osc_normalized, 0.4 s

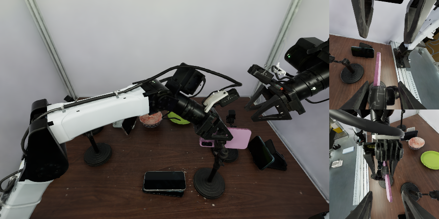R 234 -232 310, -2 76 -65, 97 -15 -20, 53. L 223 -170 246, -21 -85 -48, -95 6 29, 53. Camera -88 6 583, 77 0 -63, 0 -100 0

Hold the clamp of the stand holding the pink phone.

[0.000, 0.000, 0.000, 0.000, 0.000, 0.000, -0.15, -0.012, 0.012, 0.014, -0.001, 0.002, 0.001, -0.15]
